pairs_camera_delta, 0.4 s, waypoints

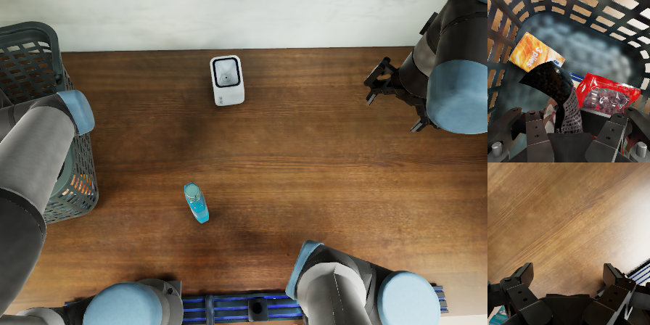R 277 -92 641, -2 37 93, 79 58 -21, 85. L -489 8 826, -6 52 85, -79 50 -36, 6. Camera 894, 2 -37 -93

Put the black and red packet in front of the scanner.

R: position x=+0 y=+0 z=+0 | L: position x=+29 y=-107 z=-86 rotation rx=+7.9 ry=+0.0 rz=+7.7 grip=-5
